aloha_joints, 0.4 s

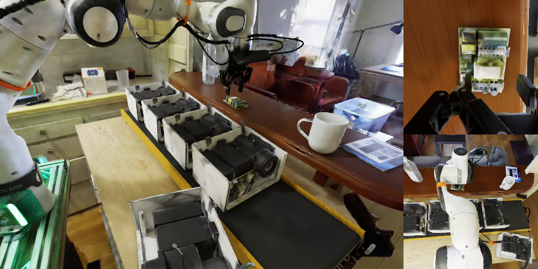R joints 5 42 11 -61 -3 107 -82, 753 169 217, 5 9 -99, -99 -8 -6, 58. Camera 313 -607 496, 32 81 -49, 94 -35 3
[0.079, 0.730, 0.193, -1.060, -0.045, 1.869, -1.434, 0.66]

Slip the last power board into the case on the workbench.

[0.077, 0.745, 0.197, -1.037, -0.053, 1.857, -1.437, 0.66]
